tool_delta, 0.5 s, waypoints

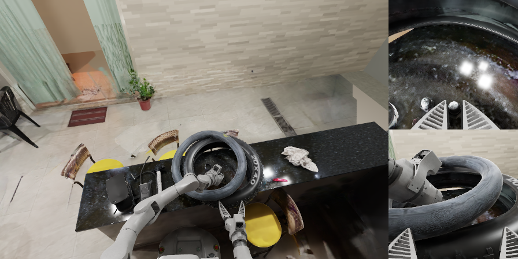R 200 1113 421, -1 35 94, 100 0 1, 119. L 177 1229 667, 45 71 55, 77 0 -64, 17. Camera 1269, -1 75 67, 100 1 0

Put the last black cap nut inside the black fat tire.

L499499516500501500483
